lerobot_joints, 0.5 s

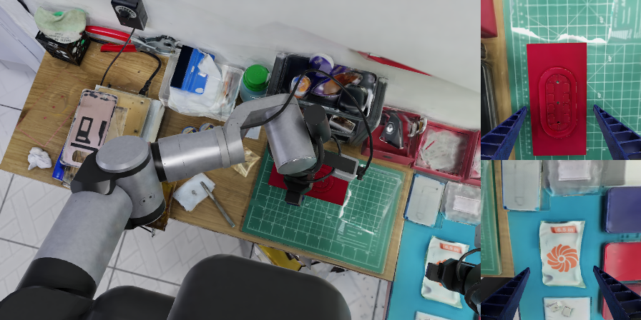R joints 19 -100 10 -126 -67 44 -49, 244 -408 67, 24 1 -97, 1 -100 0, 91. L joints -66 14 -56 -68 61 75 121, 373 -89 23, -1 -31 -95, -100 4 0, 94. Camera 135 2 1082, 22 5 -97, 24 -97 0
{"right_j1.pos": 18.5, "right_j2.pos": -100.4, "right_j3.pos": 10.1, "right_j4.pos": -125.9, "right_j5.pos": -66.6, "right_j6.pos": 43.7, "right_j7.pos": -48.9, "right_grip.pos": 88, "left_j1.pos": -66.1, "left_j2.pos": 13.7, "left_j3.pos": -56.4, "left_j4.pos": -67.6, "left_j5.pos": 61.0, "left_j6.pos": 74.6, "left_j7.pos": 121.5, "left_grip.pos": 91}

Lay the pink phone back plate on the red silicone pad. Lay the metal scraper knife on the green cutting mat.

{"right_j1.pos": 22.2, "right_j2.pos": -98.3, "right_j3.pos": 9.0, "right_j4.pos": -132.2, "right_j5.pos": -54.0, "right_j6.pos": 41.2, "right_j7.pos": -42.2, "right_grip.pos": 49, "left_j1.pos": -62.0, "left_j2.pos": 30.9, "left_j3.pos": -50.0, "left_j4.pos": -96.2, "left_j5.pos": 61.2, "left_j6.pos": 86.9, "left_j7.pos": 95.8, "left_grip.pos": 91}
